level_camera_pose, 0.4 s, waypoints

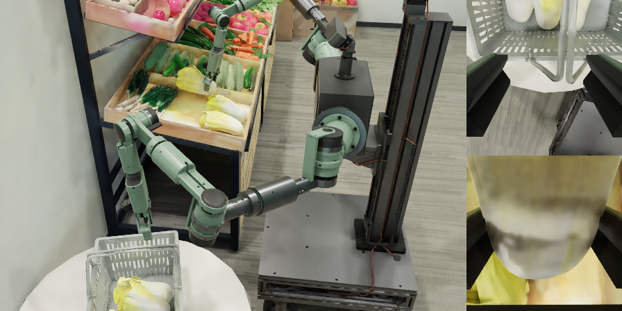R -111 1056 2119, -21 97 8, 35 0 94, 58. L -244 985 1066, 10 100 1, -12 0 99, 52. Camera 1407, 0 56 83, 100 0 0
R472764780479597508535500594058 L439746517510600501488500599052

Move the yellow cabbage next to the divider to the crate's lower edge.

R505766775488599506535499594017 L439746516510600501487500599053
